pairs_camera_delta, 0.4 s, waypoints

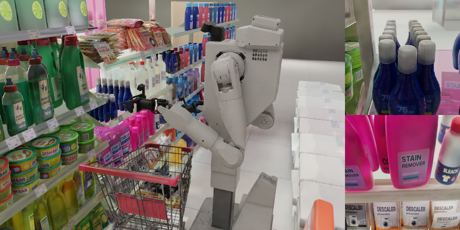R 17 -13 2187, -87 23 44, 37 -29 88, 89. L -245 -71 1636, -93 -13 35, 37 -32 87, 89. Camera 301, 0 -94 -34

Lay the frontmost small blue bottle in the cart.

L: position x=-6 y=+0 z=+3 rotation rx=-0.3 ry=-0.1 rz=-0.6
